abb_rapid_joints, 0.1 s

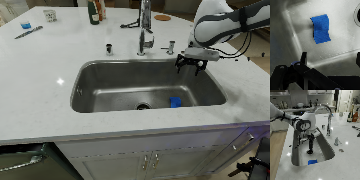R joints -14 27 -3 -97 1 125 40, 641 -189 26, 0 0 -100, 84 54 0, 87. Camera 435 439 464, 49 -53 -69, -72 -70 3
MoveAbsJ [-13.6,26.8,-3.4,-97.0,0.9,124.5,40.0], vmax, fine, tool0;
g_MoveTo 87.4;

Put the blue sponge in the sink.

MoveAbsJ [-13.5,26.9,-3.5,-97.1,0.7,124.6,40.2], vmax, fine, tool0;
g_MoveTo 87.8;
